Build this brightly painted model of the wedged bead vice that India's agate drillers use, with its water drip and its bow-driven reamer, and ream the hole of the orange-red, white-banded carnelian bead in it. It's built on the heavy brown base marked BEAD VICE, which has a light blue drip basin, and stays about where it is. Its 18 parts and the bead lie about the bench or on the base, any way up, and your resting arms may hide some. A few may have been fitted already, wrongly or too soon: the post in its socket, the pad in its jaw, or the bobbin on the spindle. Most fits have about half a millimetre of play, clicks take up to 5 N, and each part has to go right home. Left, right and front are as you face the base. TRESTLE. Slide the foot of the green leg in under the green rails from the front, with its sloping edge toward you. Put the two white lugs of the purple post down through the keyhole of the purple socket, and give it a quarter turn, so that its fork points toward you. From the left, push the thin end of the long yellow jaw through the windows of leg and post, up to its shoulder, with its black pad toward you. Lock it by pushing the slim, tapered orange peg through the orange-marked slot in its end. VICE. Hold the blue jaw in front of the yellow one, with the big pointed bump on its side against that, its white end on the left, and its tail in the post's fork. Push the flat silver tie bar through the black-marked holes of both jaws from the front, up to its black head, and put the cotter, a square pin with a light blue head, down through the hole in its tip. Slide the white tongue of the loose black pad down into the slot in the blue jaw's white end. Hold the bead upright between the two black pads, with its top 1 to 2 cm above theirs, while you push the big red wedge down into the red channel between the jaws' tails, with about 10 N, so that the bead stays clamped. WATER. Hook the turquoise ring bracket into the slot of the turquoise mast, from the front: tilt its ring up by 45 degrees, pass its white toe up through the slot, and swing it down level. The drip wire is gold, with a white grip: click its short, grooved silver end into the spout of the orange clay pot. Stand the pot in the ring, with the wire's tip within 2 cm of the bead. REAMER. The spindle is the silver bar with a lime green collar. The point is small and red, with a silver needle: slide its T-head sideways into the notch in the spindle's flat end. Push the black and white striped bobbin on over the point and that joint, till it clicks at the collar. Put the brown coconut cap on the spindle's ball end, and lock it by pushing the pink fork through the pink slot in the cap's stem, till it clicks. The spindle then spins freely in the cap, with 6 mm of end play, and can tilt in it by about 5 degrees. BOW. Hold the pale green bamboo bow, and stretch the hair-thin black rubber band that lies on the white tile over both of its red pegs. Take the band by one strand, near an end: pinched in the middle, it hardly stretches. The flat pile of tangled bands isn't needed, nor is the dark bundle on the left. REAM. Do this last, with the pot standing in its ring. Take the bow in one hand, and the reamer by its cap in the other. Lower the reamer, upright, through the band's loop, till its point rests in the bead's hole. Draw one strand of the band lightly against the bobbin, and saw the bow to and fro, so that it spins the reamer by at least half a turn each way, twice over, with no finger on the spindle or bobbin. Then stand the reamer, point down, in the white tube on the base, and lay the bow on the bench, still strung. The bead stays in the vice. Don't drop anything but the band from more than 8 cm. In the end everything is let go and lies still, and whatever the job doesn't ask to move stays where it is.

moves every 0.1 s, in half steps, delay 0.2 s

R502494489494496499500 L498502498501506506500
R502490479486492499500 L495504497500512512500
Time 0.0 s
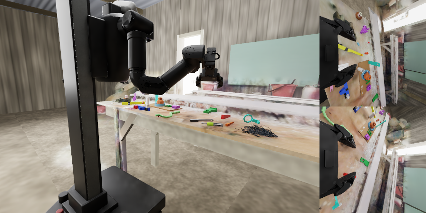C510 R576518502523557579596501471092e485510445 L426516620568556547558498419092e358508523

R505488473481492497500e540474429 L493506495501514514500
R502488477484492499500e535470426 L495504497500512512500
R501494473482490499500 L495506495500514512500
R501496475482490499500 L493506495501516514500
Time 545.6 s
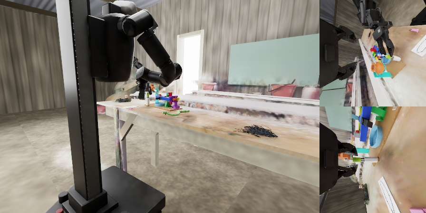C510 R472537607509550586401499510034e513497480 L476496615578554469521524595075e353435598

L355614641499440514500e461518477
L305624675503422516500e456520472
L333606617499446516500e465516478
L360578569499460514500e474510482
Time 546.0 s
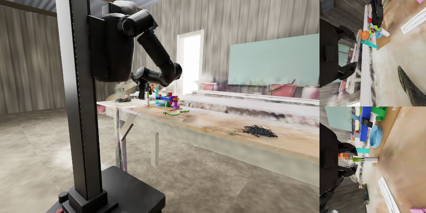C510 R472537607509550586401499510034e513497480 L450521654580559512467525591075e345440594

L395548560504466509500e481508487
L421538533501480508500e486506490
L482510503
hold
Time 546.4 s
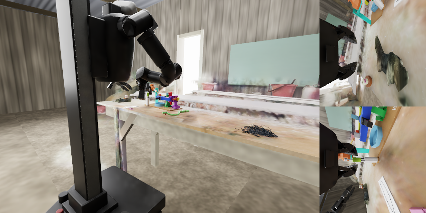C510 R472537607509550586401499510034e513497480 L422536670566566535440520577075e339443590

hold
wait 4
L491512516500494502500e509502506
L464542558502476510500e530508521
L429576601508458521500e555516534
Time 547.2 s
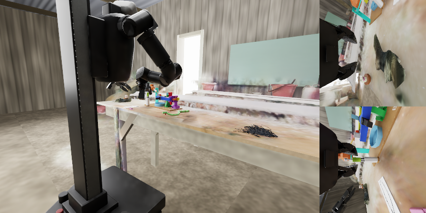C510 R472537607509550586401499510034e513497480 L421537671566566536438520576075e340443591

L410586615511452526500e570526538
L411574598511458526500e567530532
L436546563510472519500e546524520
L474522523505490507500e520512507
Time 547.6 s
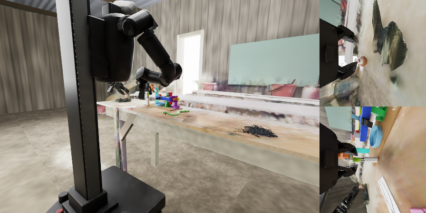C510 R472537607509550586401499510034e513497480 L407549691543570557417507555075e349446596

L493510503
L496504501
hold
hold
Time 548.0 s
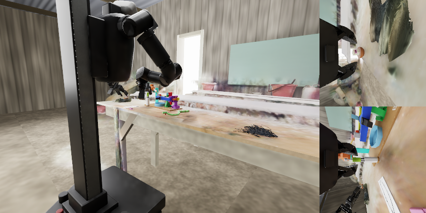C510 R472537607509550586401499510034e513497480 L402553697535570562413501548075e354449598

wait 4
L505508503498504500500
L509516506498510502500
L505514505500508502500
L501512506
